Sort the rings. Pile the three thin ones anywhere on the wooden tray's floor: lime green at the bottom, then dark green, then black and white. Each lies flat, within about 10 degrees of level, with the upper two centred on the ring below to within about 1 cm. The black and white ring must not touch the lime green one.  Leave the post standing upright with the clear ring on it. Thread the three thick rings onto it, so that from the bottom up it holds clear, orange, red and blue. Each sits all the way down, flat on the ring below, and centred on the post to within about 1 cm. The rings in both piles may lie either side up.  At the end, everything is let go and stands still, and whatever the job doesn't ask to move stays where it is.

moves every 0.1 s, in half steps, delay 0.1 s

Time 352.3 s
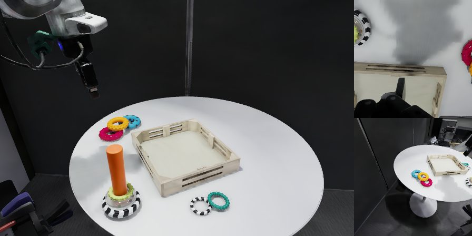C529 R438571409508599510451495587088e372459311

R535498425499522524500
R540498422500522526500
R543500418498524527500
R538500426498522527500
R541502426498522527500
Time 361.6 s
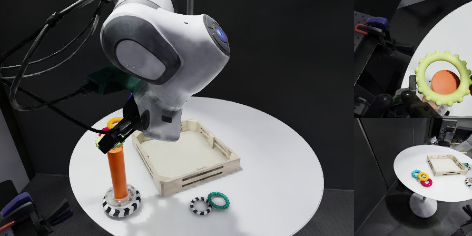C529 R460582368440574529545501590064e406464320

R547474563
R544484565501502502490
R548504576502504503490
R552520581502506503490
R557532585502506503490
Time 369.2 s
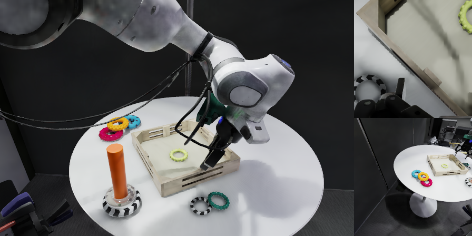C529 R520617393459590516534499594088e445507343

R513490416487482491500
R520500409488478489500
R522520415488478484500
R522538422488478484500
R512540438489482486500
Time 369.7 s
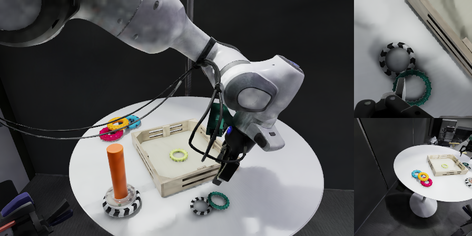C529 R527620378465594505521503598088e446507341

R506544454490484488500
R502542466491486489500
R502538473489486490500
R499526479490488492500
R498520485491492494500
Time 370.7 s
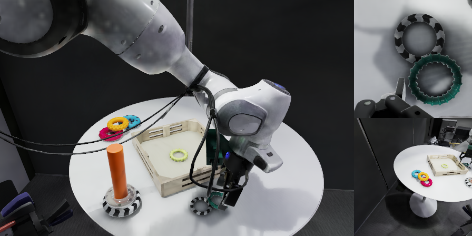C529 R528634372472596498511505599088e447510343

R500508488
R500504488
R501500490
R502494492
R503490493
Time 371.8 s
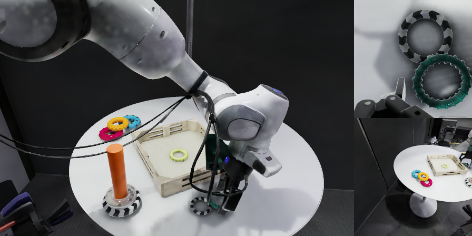C529 R528637371473596496510507599088e447511343

R497492499
R497496499
R494498499
R494500499
R493500497
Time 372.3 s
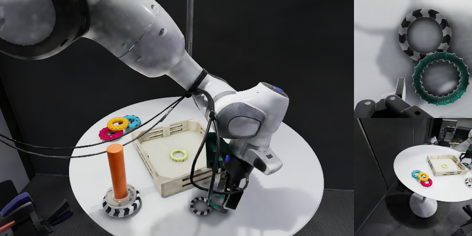C529 R529636371473596496510507599088e447511343

R493500497
R493500497
R494500499
R494498499
R497498499
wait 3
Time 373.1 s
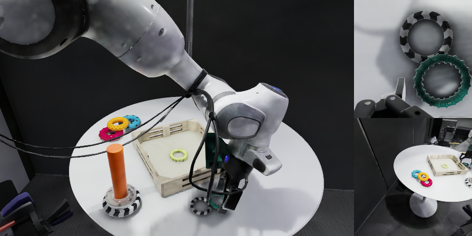C529 R528636371473596496510508599088e447511343

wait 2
R498498501500500500492
R496494500500500500492
R497494502500500500460
R497496502500500500460
R498498501500500500460
R498500501500500500460
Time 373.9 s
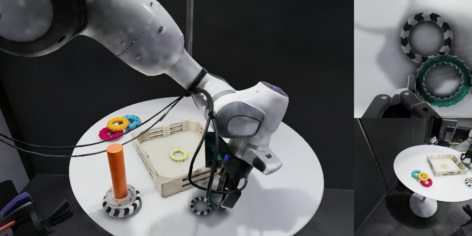C529 R528635371473596496511508599064e447510343

R498502501500500500460
R499500503500500500460
R499500503500500500460
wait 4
R498480501
R499462503
R494432509501502497490
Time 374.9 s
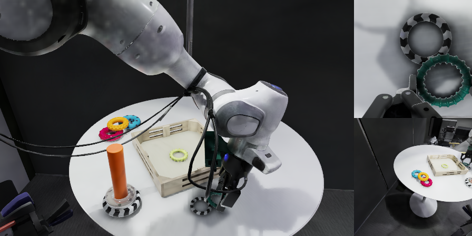C529 R528634371473596495511508599064e445508343

R489408516501504494490
R473394539502506492490
R458390560502508492490
R445418573502508492490
R441448578500508493490
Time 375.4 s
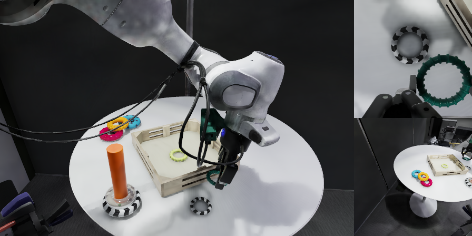C529 R526618378477597498514506599064e440499343

R442476577500508493490
R466496550500506493490
R473512550501506490490
R474518557502508489490
R471522570504508488490
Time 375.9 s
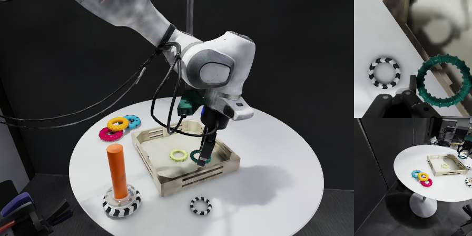C529 R516613391479598498518506598064e433492347

R477516557505506490490
R476518563505506490490
R475520566505508490490
R472524572505508490490
R468530580505508490490
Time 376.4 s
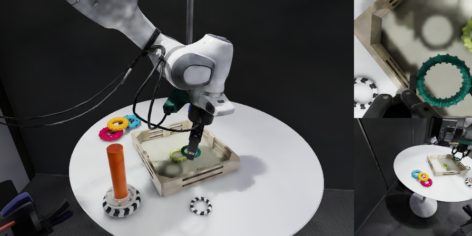C529 R509617403484599499522505597064e429492351

R469536581505508490490
R478536569505508490490
R487542558505508490490
R495544548505506492490
R501544542505506492490
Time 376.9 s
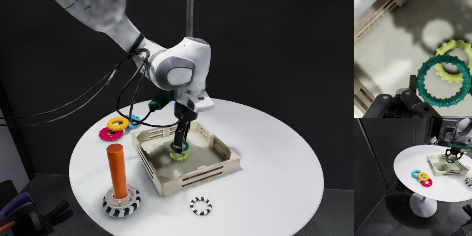C529 R501621416488599500526503597064e426493356

R507538533506504494490
R509536530504504495490
R512534526504504495490
R513532525505502497490
R513532525505502497490
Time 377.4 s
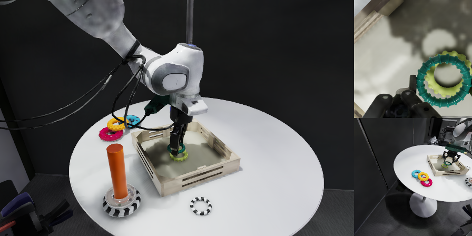C529 R498626419490599500527503596064e425495359

R515530524505502497490
R518530524505502497490
R520532523505502497490
R520528523505502497490
R521524522507502496490
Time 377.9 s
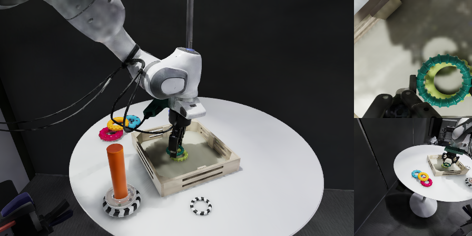C529 R497629419489599500527503596064e426496359

R522520524507502496490
R521516522505502497490
R521514522505502497490
R521514522505502497490
R517514520
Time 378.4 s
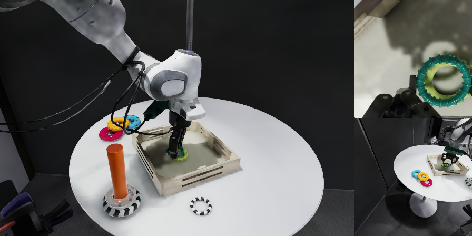C529 R498630420491600500527502596064e426497360

R511512514
R507508507
R505502504
R501496502
R499494498
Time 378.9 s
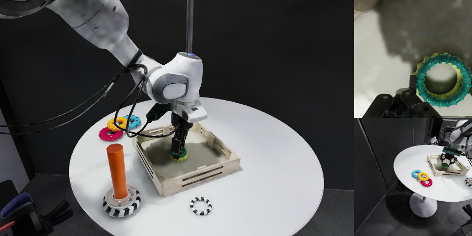C529 R500632423492600502528500596064e427500361

R498496497
R497498495
R497498495
R497498495
R497498495
R497498495
R495498496
R495498496
R495498496
R495498496
R495496496500500500514
R496496498500500500513
R496494498500500500513
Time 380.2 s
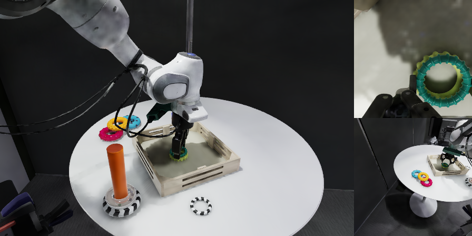C529 R500632422492600502528500596067e427500361

R497494499500500500505
R501480487
R505468478
R514454451500502500512
R518444427500504500512
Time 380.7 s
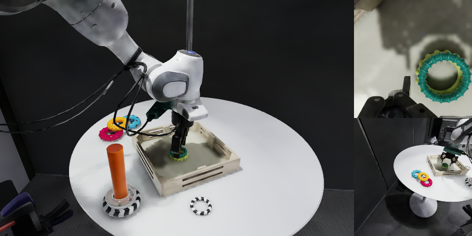C529 R501629421492600503529500596078e427498359

R521442411497506499508
R520446402497506499500
R519450403497506499500
R517454404496506500500
R517458404496506500500
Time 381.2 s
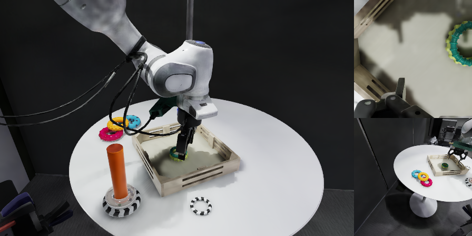C529 R506619405492600504533499595087e426488351

R518458405494506499500
R511470429496504500500
R512474426496504500500
R514480422496504500500
R520480409494506499500
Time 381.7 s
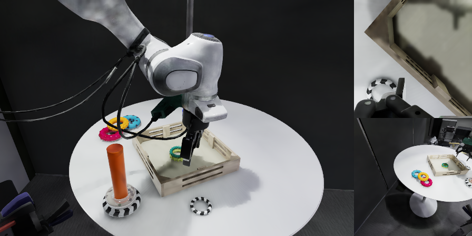C529 R509613391493600504536499593087e424483345

R518484427494504499500
R519500426496504498500
R521516425496504498500
R525530420496506498500
R529552427497506495500
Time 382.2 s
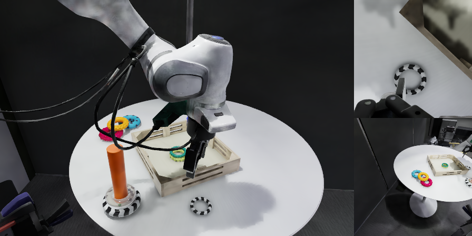C529 R511613378492600503539500592087e425481341

R529570441497508495500
R526574459497506495500
R525578477497506495500
R526574488498504494500
R526566496500504496500
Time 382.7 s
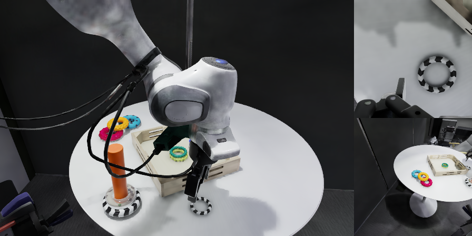C529 R513624367493600502543501590087e429484340

R523550499
R524544501
R527536504
R528534506
R528534506
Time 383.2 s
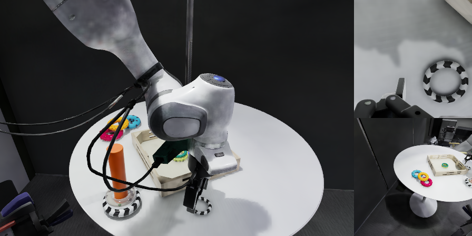C529 R512630366493600502544501590087e431487341

R528532506
R530534507
R530534507
R530530507
R530526507
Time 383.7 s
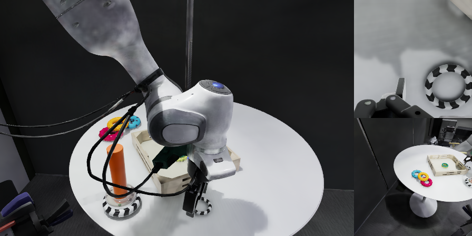C529 R512634366493600502544501590087e433488342

R531520508
R530516509
R530514509
R529514508
R525514505
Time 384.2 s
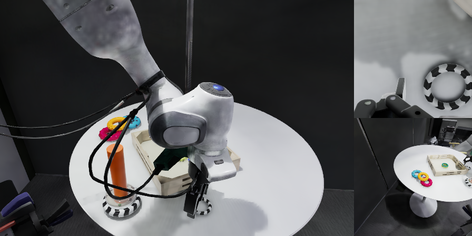C529 R513635367494600502544501590087e434490342

R517512504
R511508502
R504502502
hold
R497496499
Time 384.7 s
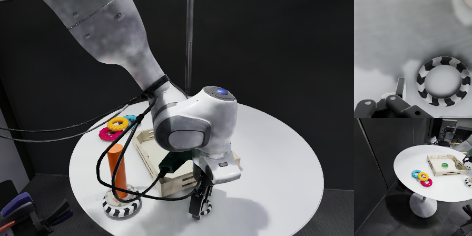C529 R516637367495600502544500590087e435492343

R497496499
R496496498
R496496498
R496496498
R496496498
R494496499
R494496499
R494496499500500500460
R494496499500500500460
R494496499500500500460
